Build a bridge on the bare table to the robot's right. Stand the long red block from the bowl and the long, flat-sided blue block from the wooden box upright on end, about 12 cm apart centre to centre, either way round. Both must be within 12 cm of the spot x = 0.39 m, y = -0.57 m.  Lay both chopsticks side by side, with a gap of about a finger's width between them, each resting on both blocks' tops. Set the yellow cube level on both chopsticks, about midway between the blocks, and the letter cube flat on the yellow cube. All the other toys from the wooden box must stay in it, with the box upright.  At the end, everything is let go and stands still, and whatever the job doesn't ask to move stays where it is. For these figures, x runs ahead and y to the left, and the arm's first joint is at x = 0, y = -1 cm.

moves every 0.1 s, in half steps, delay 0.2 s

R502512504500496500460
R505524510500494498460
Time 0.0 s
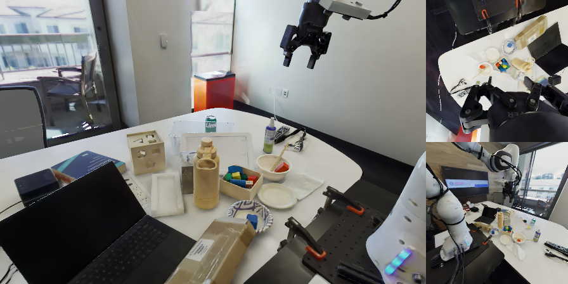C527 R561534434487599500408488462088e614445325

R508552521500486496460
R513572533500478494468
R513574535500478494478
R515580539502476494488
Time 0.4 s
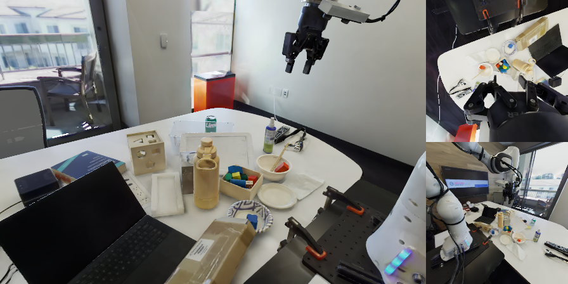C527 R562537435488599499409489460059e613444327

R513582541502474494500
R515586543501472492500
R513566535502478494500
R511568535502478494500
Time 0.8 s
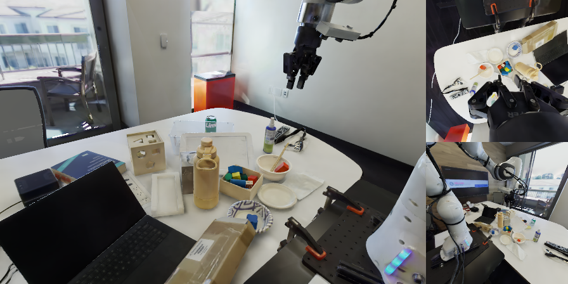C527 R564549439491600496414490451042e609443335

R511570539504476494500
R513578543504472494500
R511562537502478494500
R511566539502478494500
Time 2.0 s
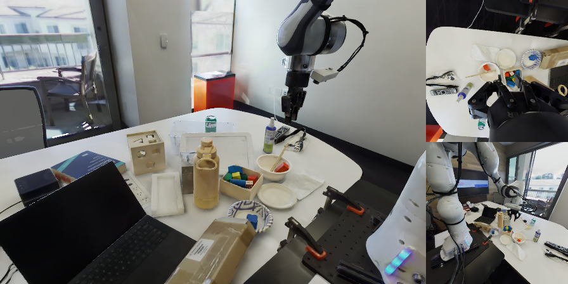C527 R570581450502600494433497426042e593447360

R508570550500478496500
R510580555500474496500
R508564548502480498500
R508570548502480498500
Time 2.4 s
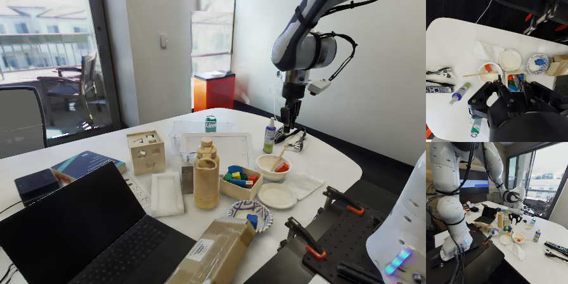C527 R572592454506600493441498419042e587451369

R506574550502478498500
R506582554500476496500
R503566546500480498500
R506572548500480498500
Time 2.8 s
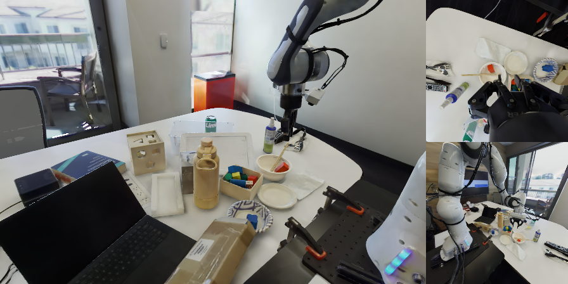C527 R574602459510599494450500414042e583457378

R506576550500478498500
R508580554502476498500
R506566548502480498500
R505562544502480498500
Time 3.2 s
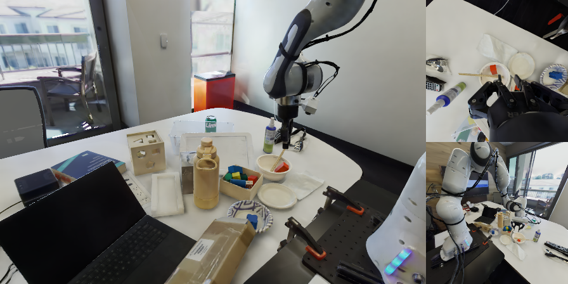C527 R575613463513599494458500409042e579464386

R503554542502482498500
R503548540502482498500
R505542538502484498500
R505536536502486498500
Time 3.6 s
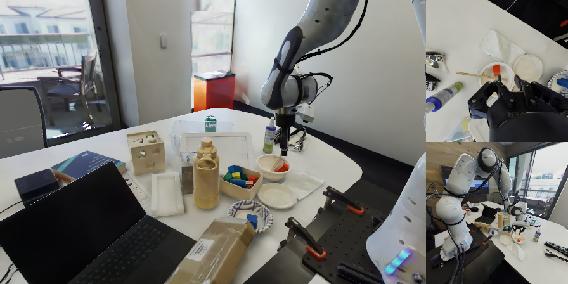C527 R576622466515599494466500406042e576471392

R502528532502488498500
R502524530502488500500
R500520528502490500500
R502520528502490500500
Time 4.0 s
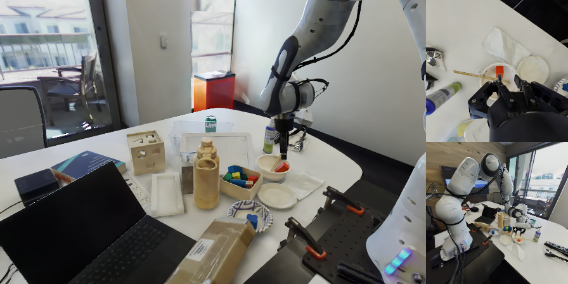C527 R577628468517598495470500405042e575476396

R502520528502490500500
R500518526502490500500
R500512522504492502500
R500506520504494502500
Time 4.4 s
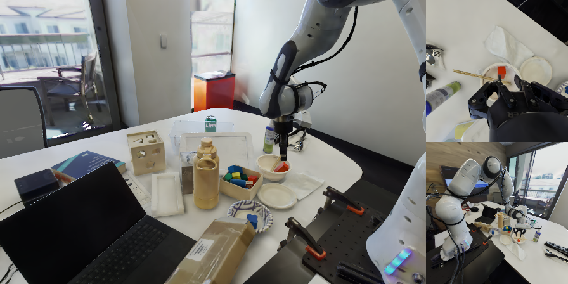C527 R578630470518598495473500404042e575478397

R499502518502494502500
R499500516
R499500516
R499500514
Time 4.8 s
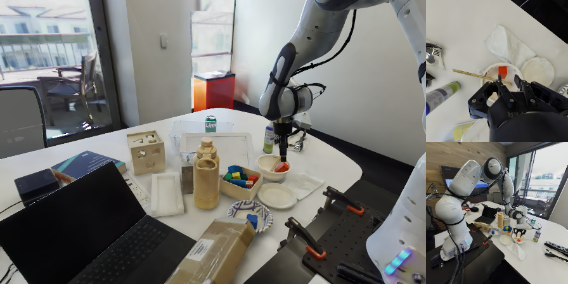C527 R578631470518598495474500403042e574479398

R499502508
R498502504
hold
hold
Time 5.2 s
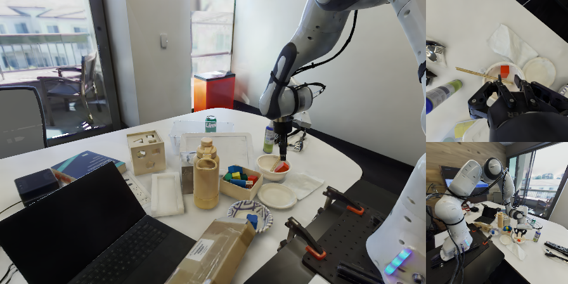C527 R578631472517598496476500403042e575479399

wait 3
R502504500
R502508500
R506520500
R508532499500502500500
R510542499
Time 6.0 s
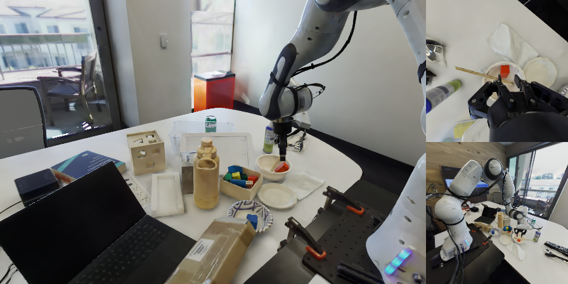C527 R578632472517598496476501403042e575480399

R510546499
R508542501
R504530504
R502524504500504500500
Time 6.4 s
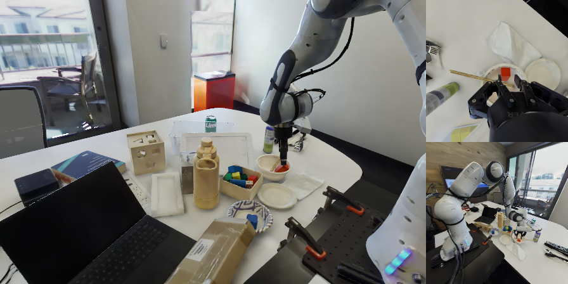C527 R579637472518598496476501403042e575483401

R500520504
R500518502
R500520502
R500516502
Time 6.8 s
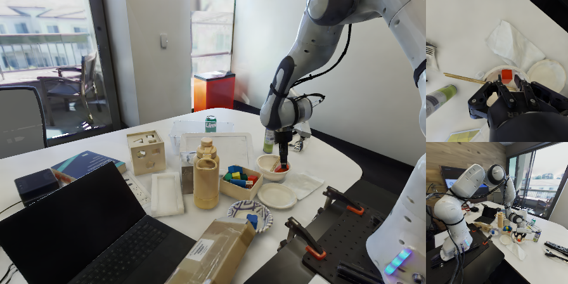C527 R580641472518598496476500403042e575486403

R500516502
R500514502
R498510502
R498508500
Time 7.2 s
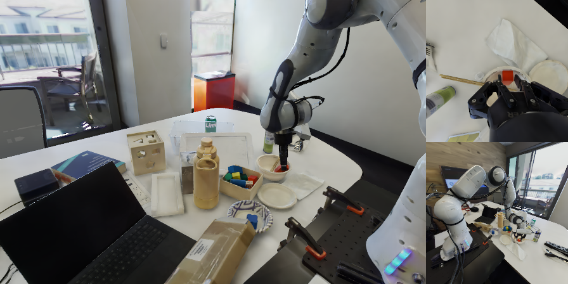C527 R581643472518598496476500403042e575488404

R498504500
hold
hold
hold
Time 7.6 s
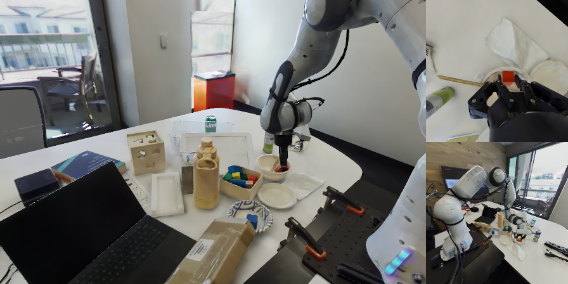C527 R581645472518598496476500403042e575489404

R498500500500506502460
R498500500500504502460
R498500500500504502461
R498500498500504500470
R498500498500502500470
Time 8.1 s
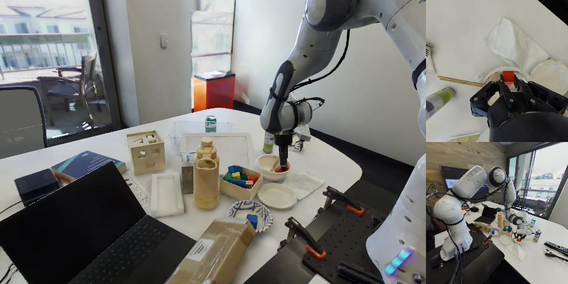C527 R581645472518598496475500403030e575489404

R498500498500502500470
hold
hold
hold
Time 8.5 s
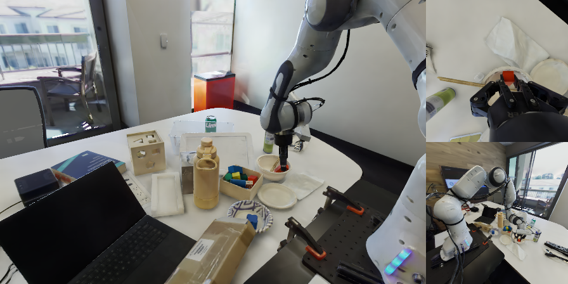C527 R580645472517598496474500403030e575489404

hold
R500498500500500496490
R500496500497500490490
R500490500494498478490
R502484500492498469490
R506474502489498459490
R510464503488498453490
R515448507489498455490
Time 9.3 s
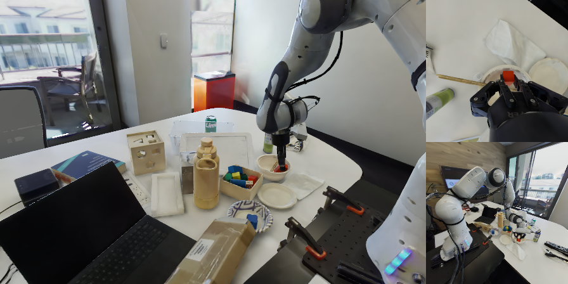C527 R579644471524597493473500404030e570490403

R517432511491498461490
R531414516494498470490
R546400519496498478490
R574394518497498484490
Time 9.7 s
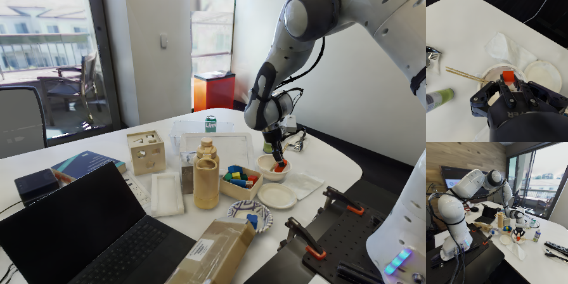C527 R578637471542590488474500403030e561491398

R595390515497496488490
R607406510497488490490
R610426500495480492490
R598448491494476494490
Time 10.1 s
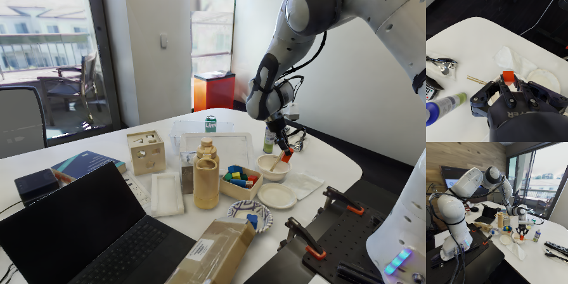C527 R586626477549587490475503403030e562487397

R594466493495468492490
R594476497495462492490
R584480498497464492490
R586482499497462492490
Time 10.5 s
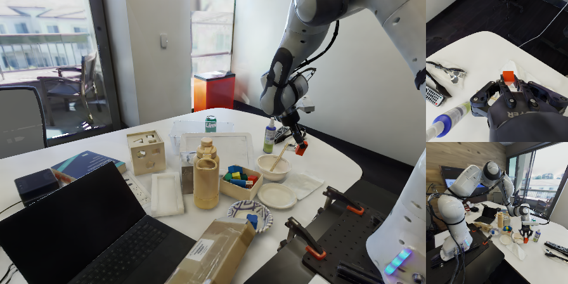C527 R601620479554584494484503401030e565483396

R590482501495458490490
R582482500495462492490
R586488501495460490490
R591494505495458488490
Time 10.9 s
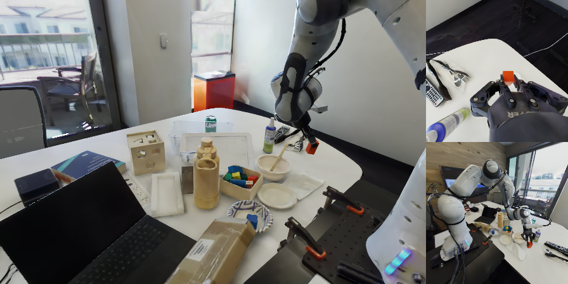C527 R613619481558581505502504400030e567482396

R579498504495462490490
R583508504495460488490
R585514508497456486490
R573512505497462488490
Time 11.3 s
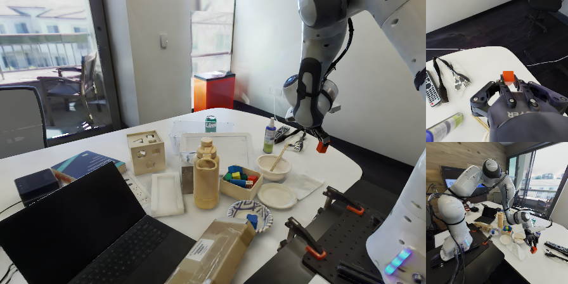C527 R625619483560578515520504402030e567484398

R577518504497462486490
R577524508497460486490
R565518507497466486490
R567534507497472488490
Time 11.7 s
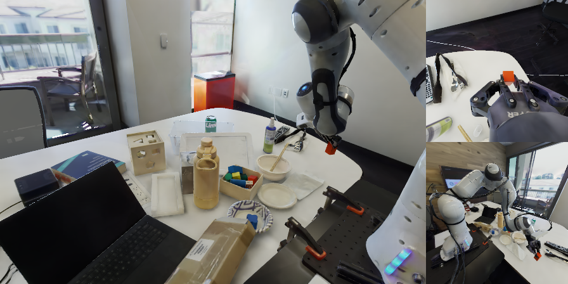C527 R636621485560575527537503407030e566490401

R563544511497478490490
R557546516499480490490
R552548518499486492490
R546548519500490494490
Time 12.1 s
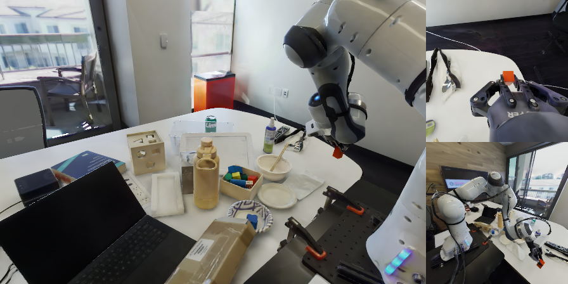C527 R645627485559573533549500413030e563502404

R537542517502494496490
R533534518
R529526516
R525518516
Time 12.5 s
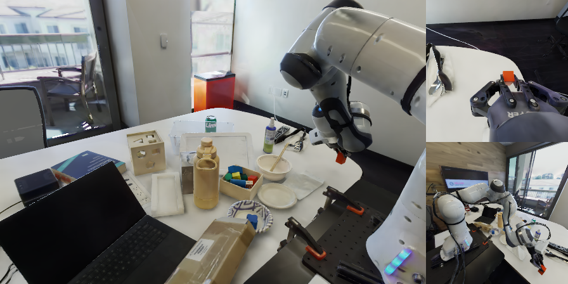C527 R650634486560572535553498415030e563513407

R523514514
R523510512
R521510510
R521512510
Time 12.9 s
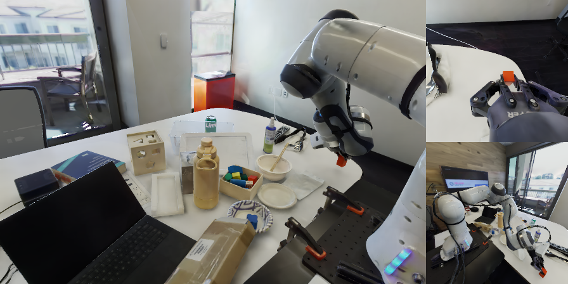C527 R652638487560571536553498415030e564518408

R519510509
R517506507
R513502507
R510498505
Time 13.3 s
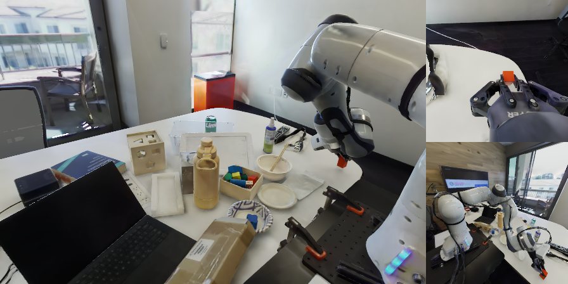C527 R654640488560571536554498416030e565521408

R510496505
R510496505
R510496503
R508496503
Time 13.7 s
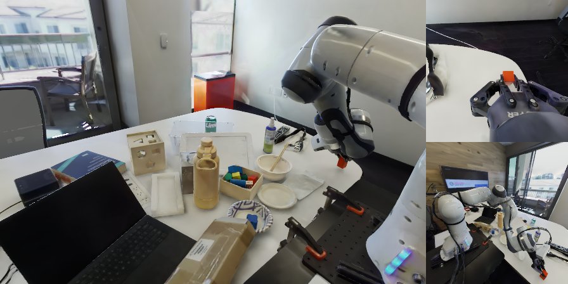C527 R654640488560571537554498416030e565522409

R504498502
hold
hold
hold
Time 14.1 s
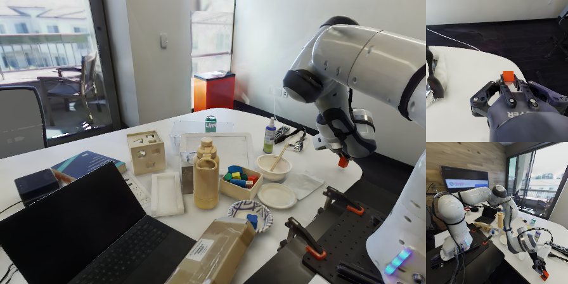C527 R656640489560571537553499415030e566522409

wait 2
R498502498
R498506498
R498512498
R498516498
R498516500
R498518500498500502490
R496520500
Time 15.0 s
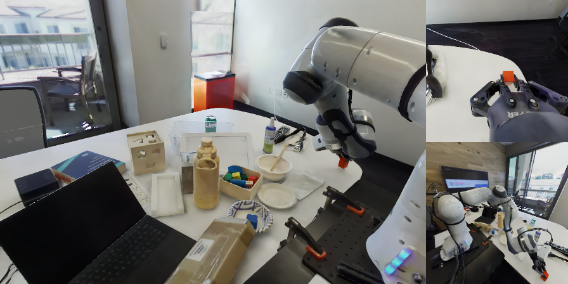C527 R656641488560571537554499416030e566523409

R498518500
R500516500
R502516500
R502512502
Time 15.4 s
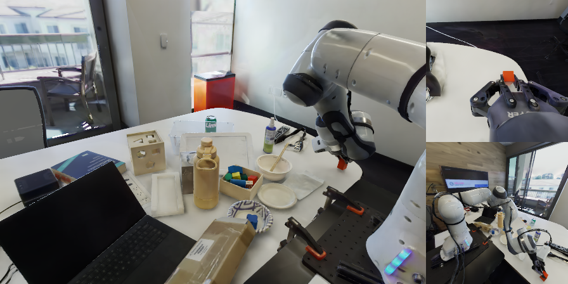C527 R655643488559572537555498416030e566524409

R500510502
R500508502
R500506500
R500506500
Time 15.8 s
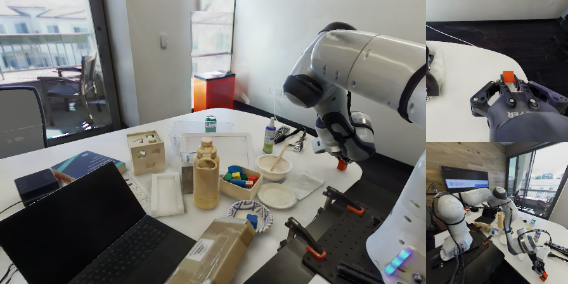C527 R655644488559572537555498416030e567525410

R502506500
R502504500
hold
hold
hold
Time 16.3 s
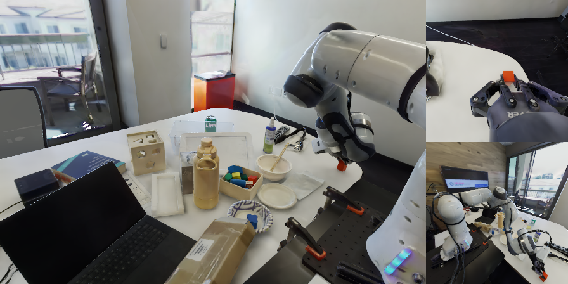C527 R655645488559572537554498416030e567525410

hold
hold
R498498498500500498540
R498498498500500498540
R498498498500500498540
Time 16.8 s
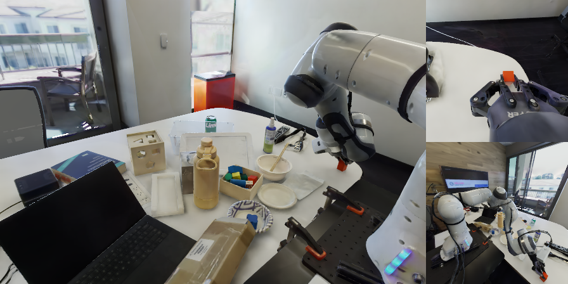C527 R655645489559572537554499416030e568525410

R500498500500500498536
R500498500500500498527
R500498500500500498517
R500498500500500498508
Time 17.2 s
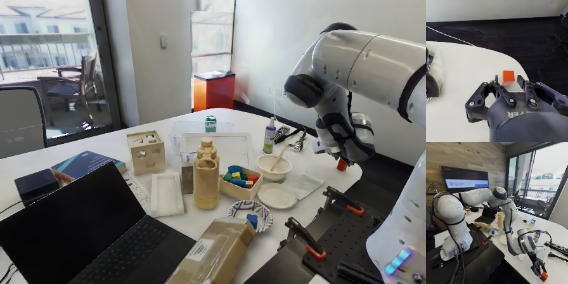C527 R655645489559572537554499416062e568525410

hold
hold
hold
hold
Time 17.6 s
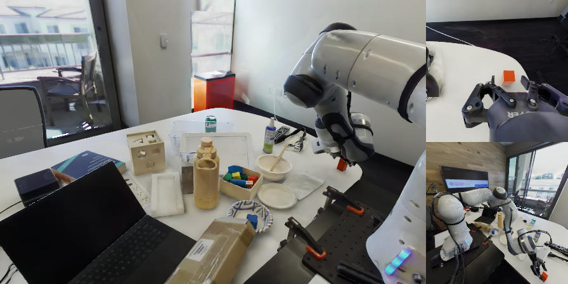C527 R655645489559572537554499416075e567525410

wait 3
R502494498
R500490496
R498476494
R493464492
R487440489
R479420484
R470396476
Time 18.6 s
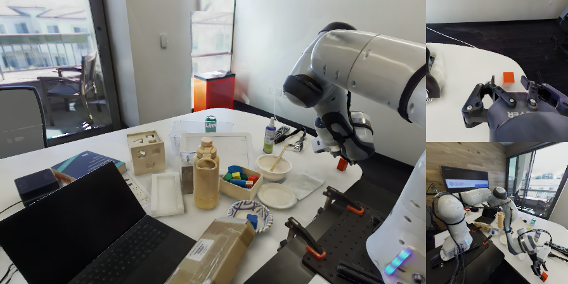C527 R655643489560571537554498416075e566524409

R462378471494498504500
R441382460488498505500
R420390454483498507500
R402420451477496510500
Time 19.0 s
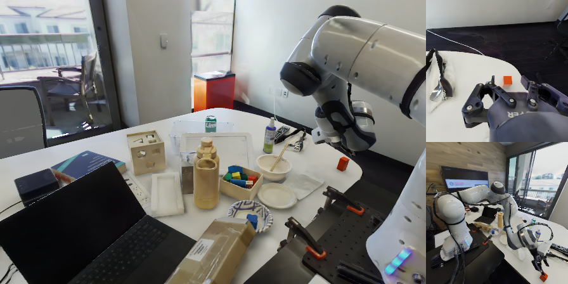C527 R653630489561570538554500416075e563514407

R390444450475494512500
R388462452473492512500
R392470454473492512500
R396474458473492512500
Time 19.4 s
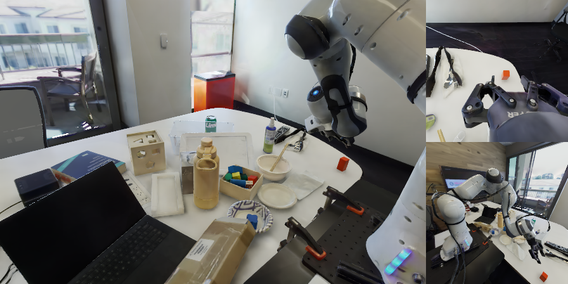C527 R641619485560573533554494416075e564494401

R401474461475492512500
R430474471481494509500
R432474471481494509500
R427478469479494510500
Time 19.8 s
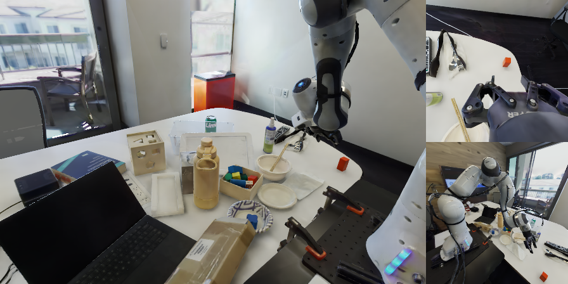C527 R625618481557578526556486418075e568481396

R415478466477494510500
R434480473483494507500
R430476475483494507500
R428478475481494508500
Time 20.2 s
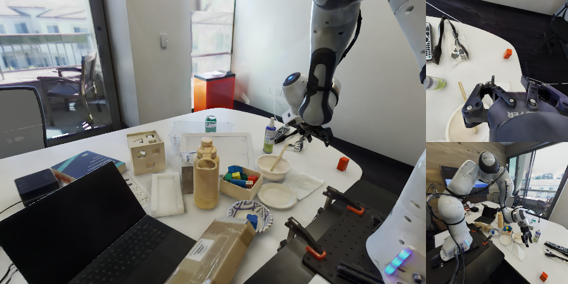C527 R614616477555581519557480420075e572475393

R418478472479494510500
R437478483483494507500
R435476487483492507500
R431476487483492507500
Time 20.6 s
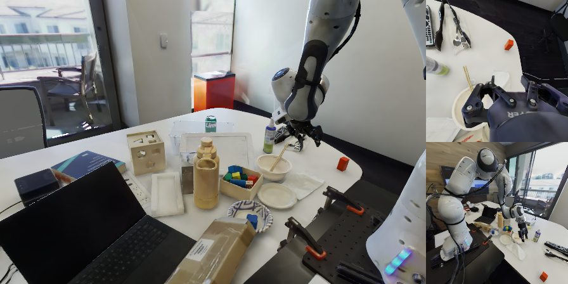C527 R602615473553584513558475423075e573471391

R421476486481492508500
R439478493484494505500
R435480495484494505467
R429482495482494505467
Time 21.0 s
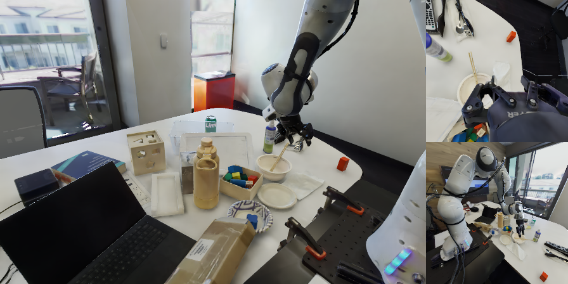C527 R591614470550586506560470426075e573470389

R417484492480492506471
R438486499484494505481
R434490503484494505491
R432494505482494505500
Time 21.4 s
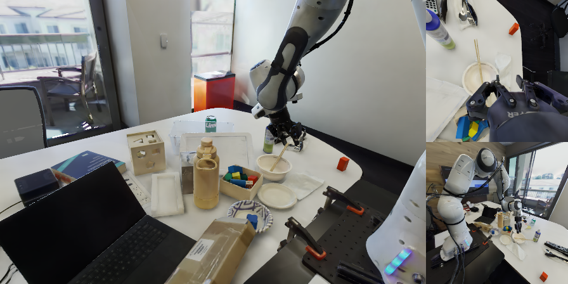C527 R580612467549587500562465429047e572469388

R418500506480492506500
R437504511484494505500
R433510513484494505500
R429512513484494505500
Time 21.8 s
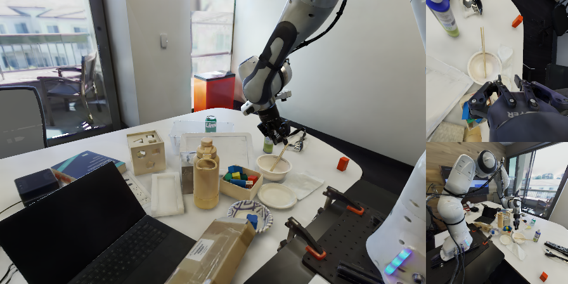C527 R569611465547588494564461433042e570470388

R417514514480494506500
R435512517486494503500
R431514517484494505500
R427514518484494505500
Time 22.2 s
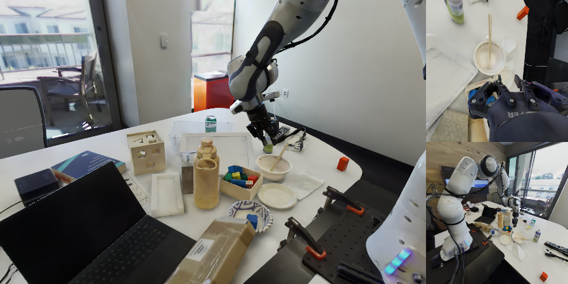C527 R558611463545588488565458437042e567474390

R413514515480494506500
R433512517484494505500
R429516519484494505500
R425518518484494505500
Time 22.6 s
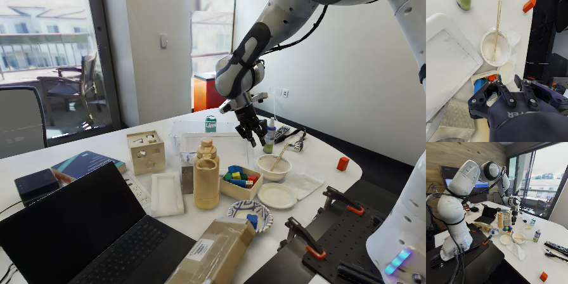C527 R547612462544588482567454441042e564479392

R411518517482494505500
R407530515482494505500
R409542513484494505500
R419550514486494505500
